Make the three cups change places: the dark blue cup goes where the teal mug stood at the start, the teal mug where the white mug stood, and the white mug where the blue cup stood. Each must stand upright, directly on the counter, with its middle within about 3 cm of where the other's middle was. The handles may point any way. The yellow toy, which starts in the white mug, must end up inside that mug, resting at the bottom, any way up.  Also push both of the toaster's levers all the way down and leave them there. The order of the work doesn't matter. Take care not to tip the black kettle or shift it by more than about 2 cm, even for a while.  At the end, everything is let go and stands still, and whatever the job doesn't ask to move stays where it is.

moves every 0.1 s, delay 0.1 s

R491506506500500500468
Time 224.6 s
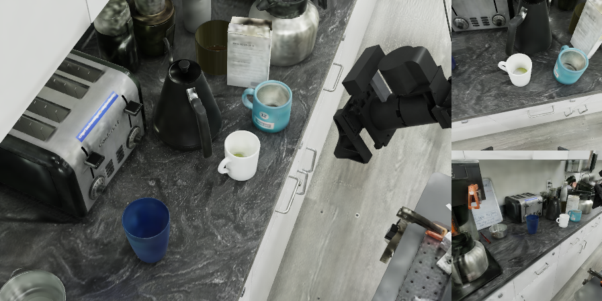C553 R555716418437568538552501585074

R482512513500500501468
R468522522499500501482
R458532529
R452539532497500500500
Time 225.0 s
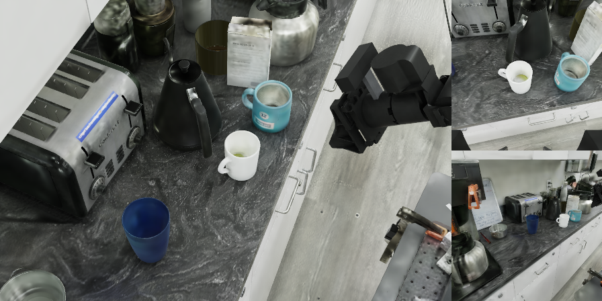C553 R549718421435566538552502585042

R452538534
R453532534499500503500
R454527534499501504500
R461519529500501505500
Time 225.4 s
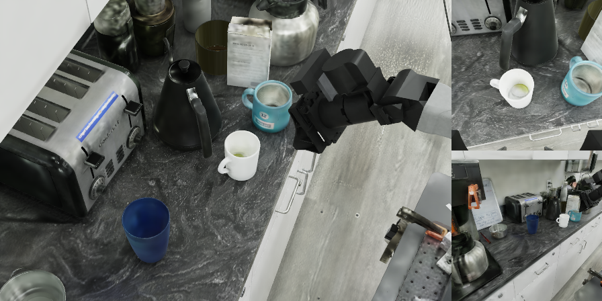C553 R536731430437568536552503585043

R469515523500501504500
R482509514500500503500
R490505508
R495505505
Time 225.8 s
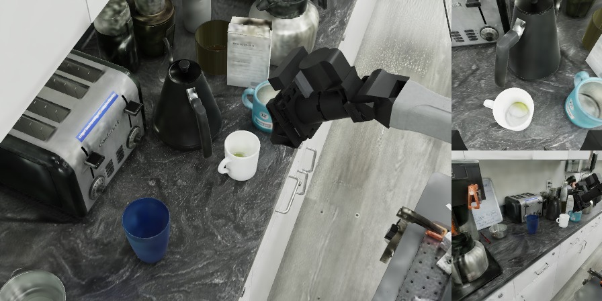C553 R527734436434566537552504585043

R497506504
R498507504
R498507504
R499507503
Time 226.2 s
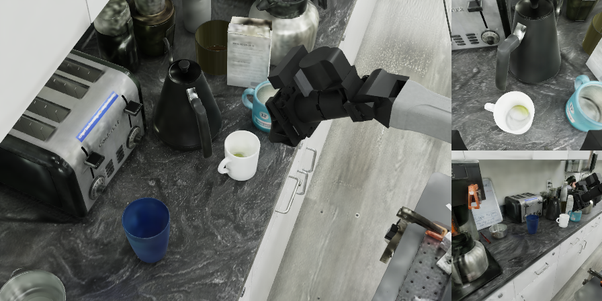C553 R526734436433565537552504585043

R499507502
R500505500
R500503499
hold
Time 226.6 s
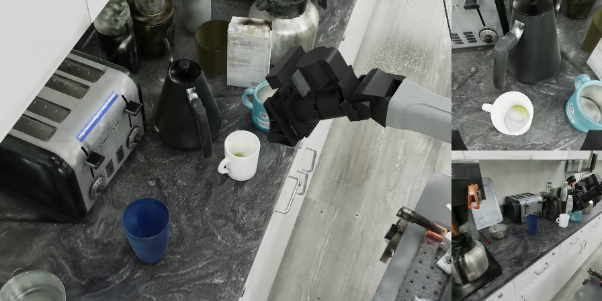C553 R526735437434565537552505585043

hold
R489502508
R476503517
R476503517
R477512517
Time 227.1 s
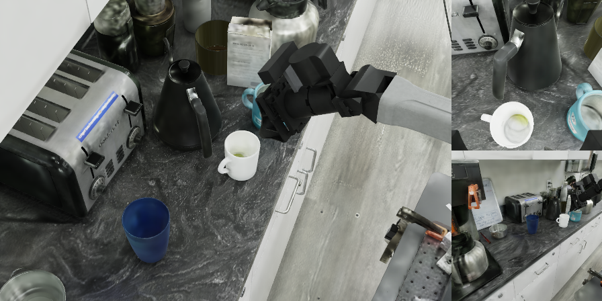C553 R520735440433564537552505585043

R479518515498501498500
R480517515
R487528510
R494536505
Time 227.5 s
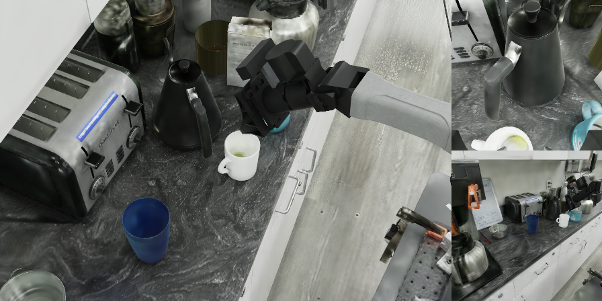C553 R513740446434565537552506585043

R498538503
R499541502
R499529502
R498516502
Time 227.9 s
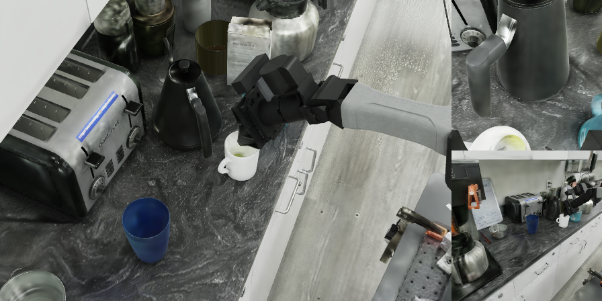C553 R512751446435567536553506585043

R498505502
R500503501
R502505500
R503506499
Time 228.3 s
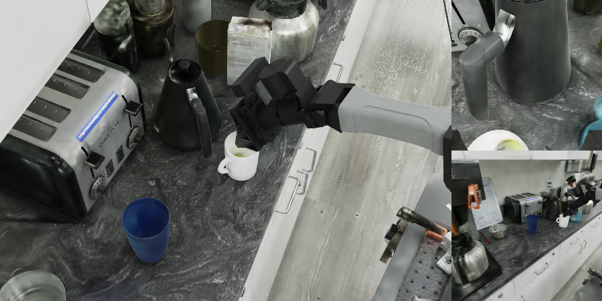C553 R511752447434565537553506585043

R503506499
R502503499500500499460
R502501500500500499460
R501500500500500499472
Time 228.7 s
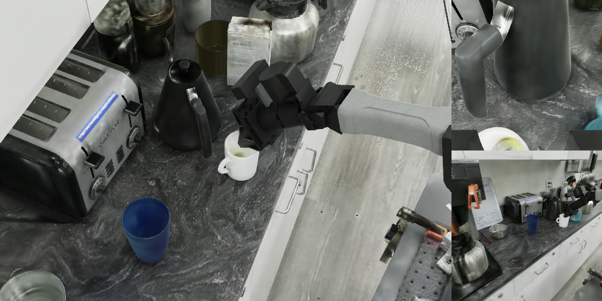C553 R512754447434566537553506585019

R501500499500500499491
R502500500500500499491
R502500500500500499491
R502491499
R501483499
R501471499
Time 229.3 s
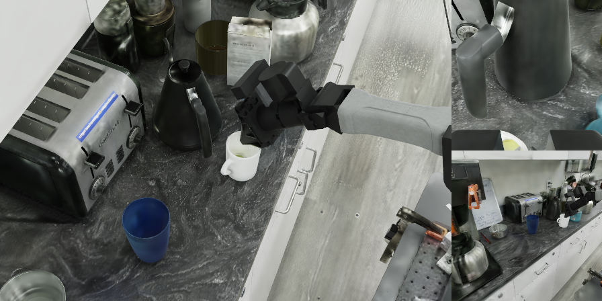C553 R512754446434566536553506585010

R499458501
R495461503502500503491
R495472503503500503491
R497487502
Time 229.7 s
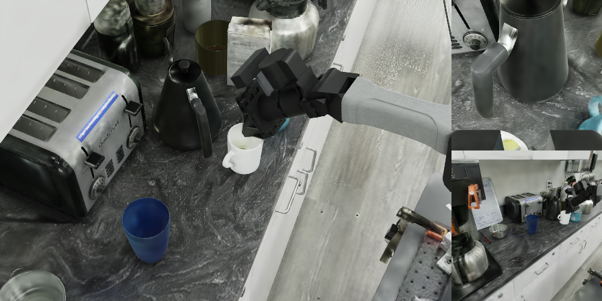C553 R512746446435567536553506585010

R499493501
R497490501
R495489502502500503491
R494489503502500504491
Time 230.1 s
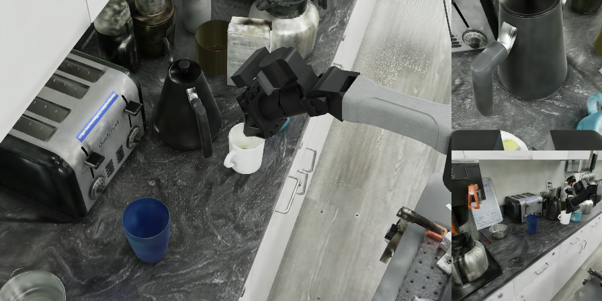C553 R513746446436569535553506585010

R494489502502500504491
R495490502502500503491
R496492502502500503491
R496493502
R497495501
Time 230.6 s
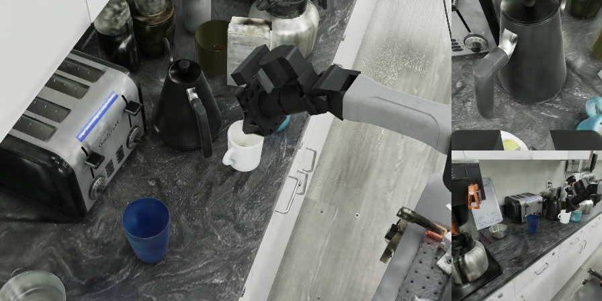C553 R512745446435567536553506585010

R498496500
R499497500
R499498500
hold
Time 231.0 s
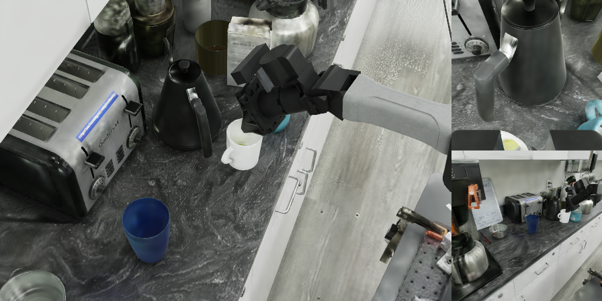C553 R512744447435566537553506585010

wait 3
R496499484500496500491
R491499469500493500491
R485498449500489500491
R482497432499486500491
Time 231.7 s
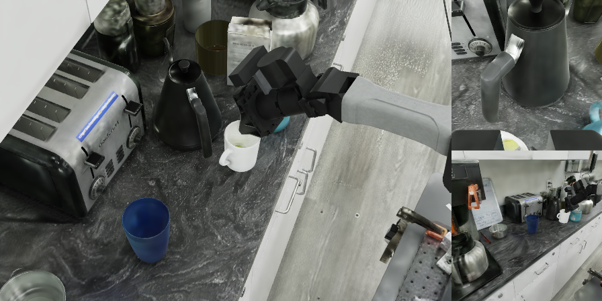C553 R510744444434566535551505586010

R481494427500484500491
R482491430500485501491
R489496448500488501491
R494504462500491501491
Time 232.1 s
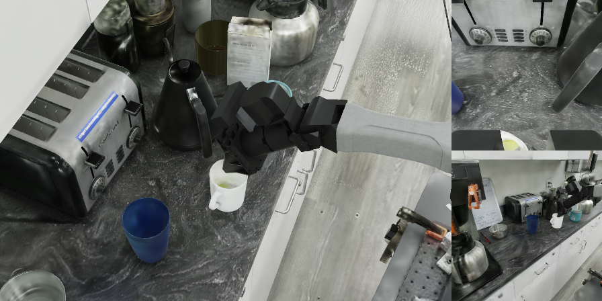C553 R502744419429566523534505594010

R501515480499496500491
R503521491
R503522495
R502520497
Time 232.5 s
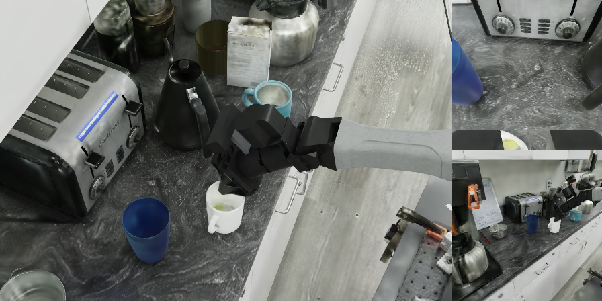C553 R501749412428567518529505595010

R501510499
R501503499
R500497499
R502499499
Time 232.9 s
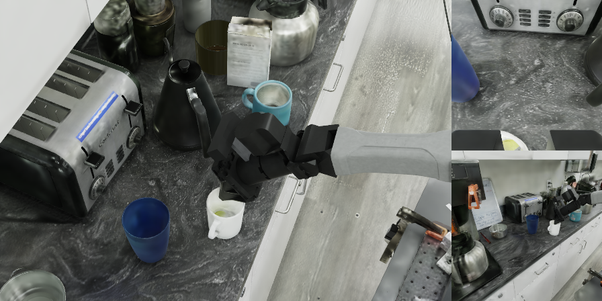C553 R501753412428566519529505595010

R504501498
R505501498
R505500498
R504499498
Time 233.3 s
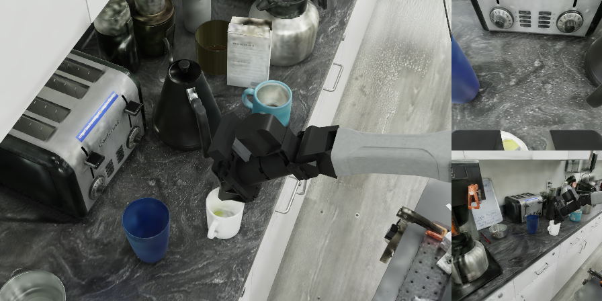C553 R501754412427566519529505595010

R502499498
R501499499
hold
hold
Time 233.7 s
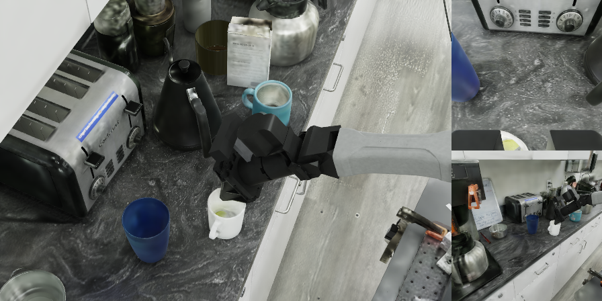C553 R501754412427566519529505595010

R500499499500500500517
R500499499500500500517
R501499499500500500516
R501503500
R501508500
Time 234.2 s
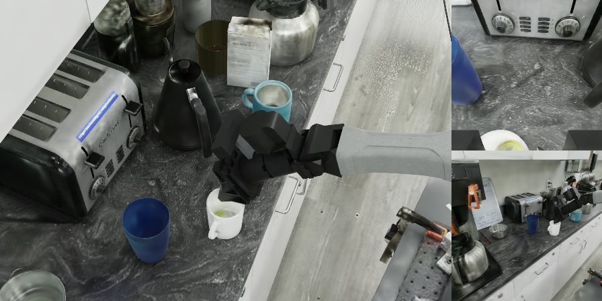C553 R501751412426564519530506595027

R502511500499500497500
R502511500499500497500
R502499500499500497516
R501487499499499497516
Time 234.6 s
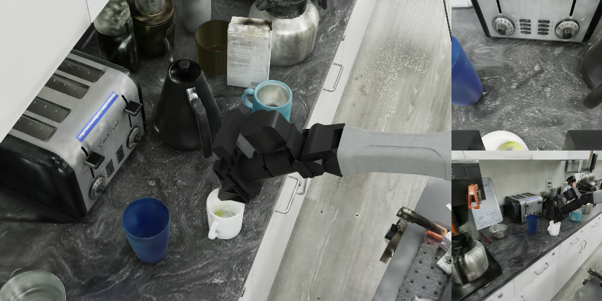C553 R501750412425564519530506595030

R501469499500499497508
R500455500
R514466515500503497500
R530485531499507494500
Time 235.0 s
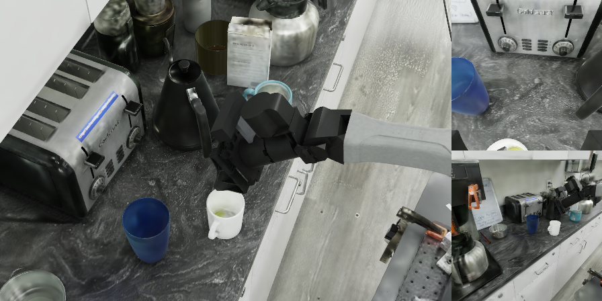C553 R499736413423561520529506595043

R544507543498511490500
R551509552499515491500
R551503553500516494500
R550499550501515496500
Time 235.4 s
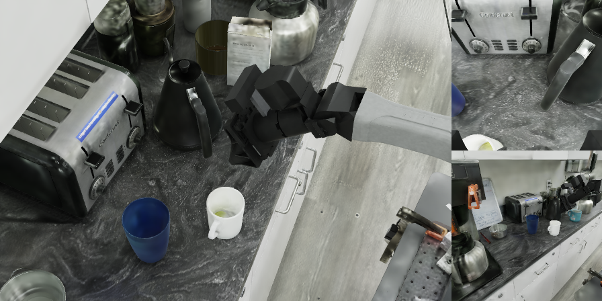C553 R509736426429565528541506591043

R547497550502515497500
R548500552502515497500
R548502553503515497500
R547502553503515497500
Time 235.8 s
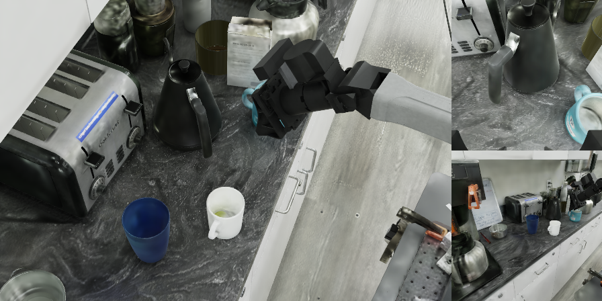C553 R523735444436566539556505583043

R545500552503514497500
R543498552503514498500
R535497543503511498500
R527497534503509498500
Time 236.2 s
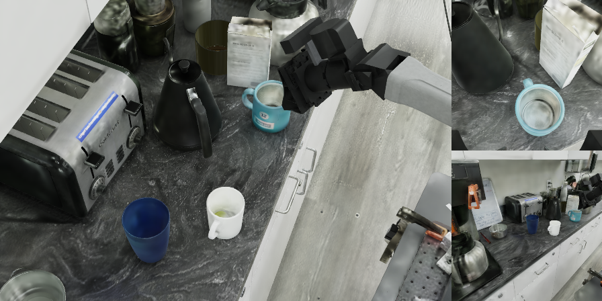C553 R537736460444567550569504573043

R513498520503505498500
R505500511502502498500
R501502506
R500502505
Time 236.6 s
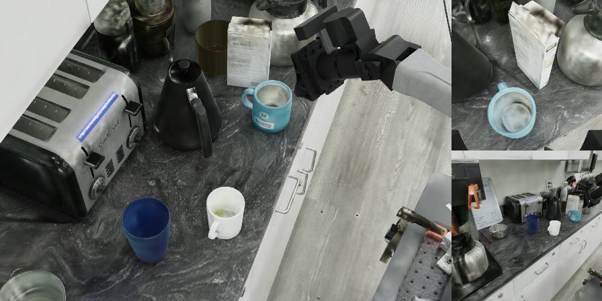C553 R542735466447566554573502568043

R500502505
R500502505
R500502504
R500504503
R500504501
R501503500
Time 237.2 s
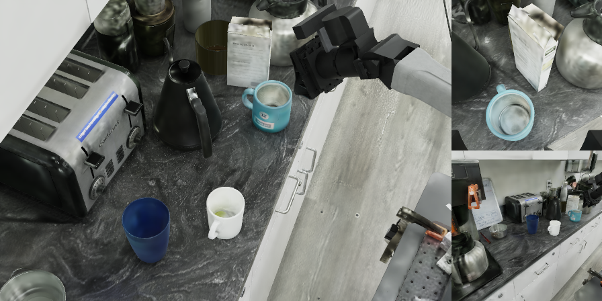C553 R542735467448565555573501568043

hold
hold
hold
R491501511
R482502523
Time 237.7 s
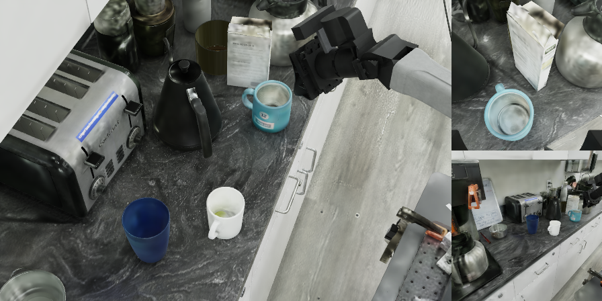C553 R541736468448566555573500568043

R482503523
R483515522
R485523521497501498500
R485520522
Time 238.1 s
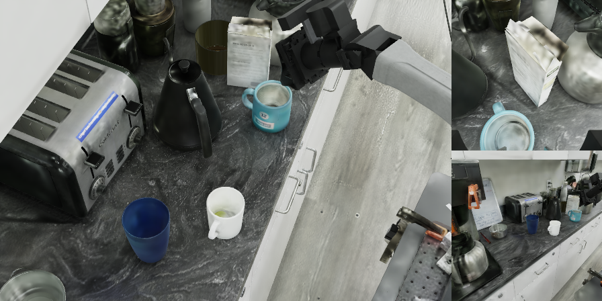C553 R534737475448565555573500568043

R491530516
R498538507
R501539504
R501539504
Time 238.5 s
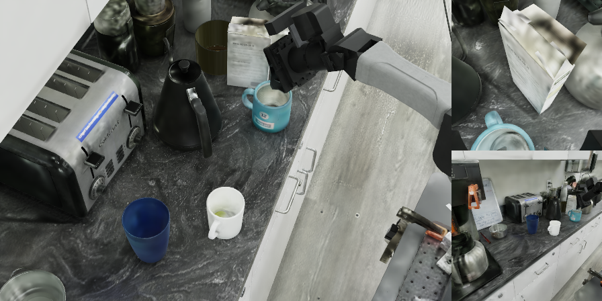C553 R531746479450568554573500568043

R499522506502501503500
R498506508504501504500
R498498507504501504500
R500498505503501503500
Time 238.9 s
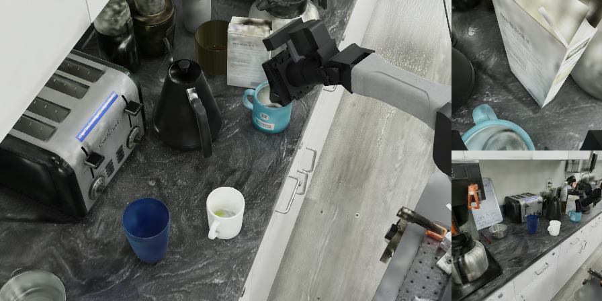C553 R531755479450568553573500568043

R501498503
R502498503
R503496502
R503496501500500501460
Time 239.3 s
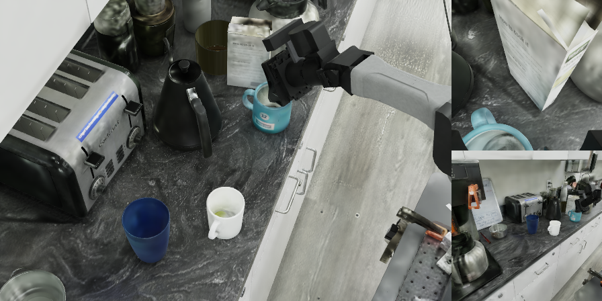C553 R530755480449567555573500568043

R503496499500500501460
R502495499500500500472
R501497498500500500489
R500497498500500500489
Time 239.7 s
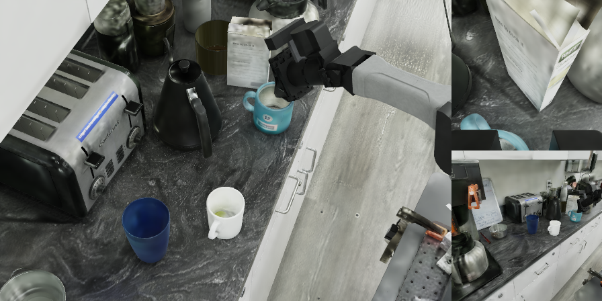C553 R531755481449566555574501568012

R500497498500500500489
R500488499
R500479499
R500467499
R497456501
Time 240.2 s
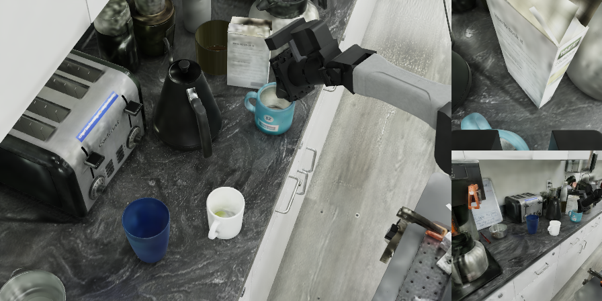C553 R532754480450568554574500568011

R495461504503500503490
R495475504502500503490
R497493501
R498499500
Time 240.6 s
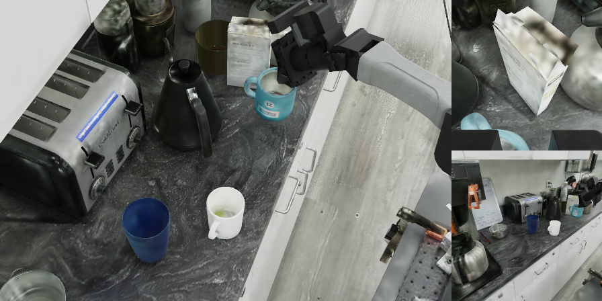C553 R532744480449566555574500568011

R496496503
R494494504
R494493505502499502490
R494496505
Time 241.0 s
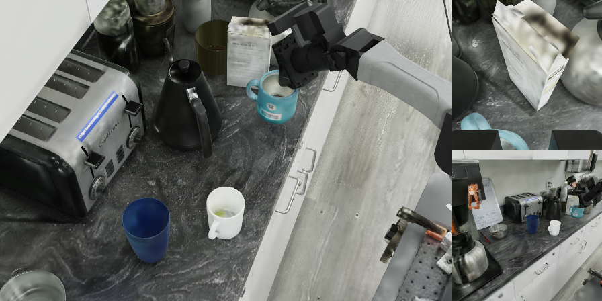C553 R532744479450567554574500568011

R496501503
R498506502
R498508501
R498507501
